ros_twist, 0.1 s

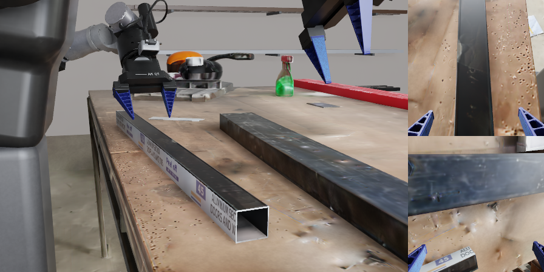R 458 -282 218, 11 -44 -89, 0 -90 44, 103. L 227 133 88, 10 -74 -67, -99 -14 0, 83. Camera 114 -859 249, 23 95 -21, 97 -23 0

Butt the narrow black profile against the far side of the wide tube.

right_twist: {linear: {x: 0.000, y: 0.000, z: 0.000}, angular: {x: 0.00, y: 0.00, z: 0.00}}
right_gripper: {position: 0.103}
left_twist: {linear: {x: 0.007, y: -0.035, z: -0.047}, angular: {x: 0.00, y: 0.00, z: 0.00}}
left_gripper: {position: 0.082}
